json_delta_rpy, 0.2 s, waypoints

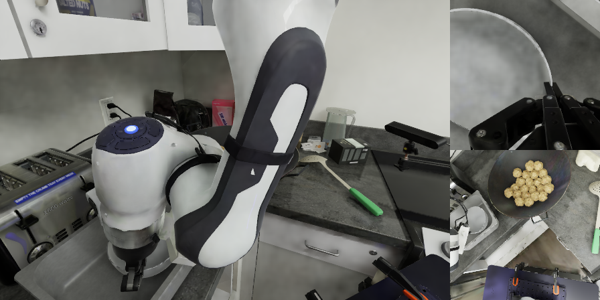R 377 392 69, 25 10 -96, -92 33 -21, 3. Camera 47 362 492, 80 -39 -46, -44 -90 1

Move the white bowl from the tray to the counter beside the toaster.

{"arm": {"position": {"x": -1.7, "y": -3.6, "z": 53.5}, "rotation": {"roll": -0.4, "pitch": 0.2, "yaw": 0.1}, "grip": 0.00}}
